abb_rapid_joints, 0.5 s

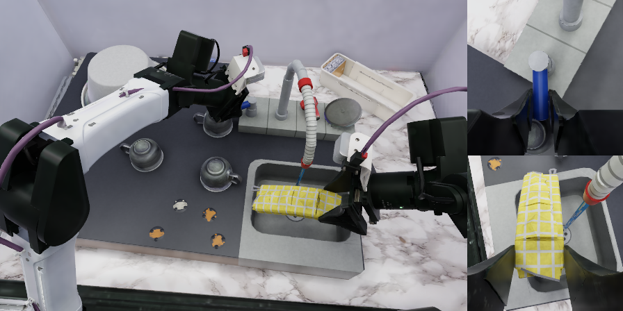R joints 7 62 52 -49 -49 -52, 217 -165 188, 22 80 -56, 96 -28 -2, 57. L joints -27 120 99 -20 27 30, 473 2 148, 38 -70 -60, -91 -40 -12, 17. Camera 3 1 695, 52 1 -85, 1 -100 0
T_ROB_R: MoveAbsJ [7.4,62.0,51.8,-49.4,-49.4,-51.9], vmax, fine, tool0;
T_ROB_R: g_MoveTo 57.4;
T_ROB_L: MoveAbsJ [-26.8,120.1,99.2,-20.0,27.1,30.3], vmax, fine, tool0;
T_ROB_L: g_MoveTo 16.7;

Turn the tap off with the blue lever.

T_ROB_R: MoveAbsJ [7.4,61.7,51.7,-49.1,-49.6,-51.5], vmax, fine, tool0;
T_ROB_R: g_MoveTo 16.4;
T_ROB_L: MoveAbsJ [-22.6,131.0,117.9,-34.9,40.6,54.3], vmax, fine, tool0;
T_ROB_L: g_MoveTo 0.0;
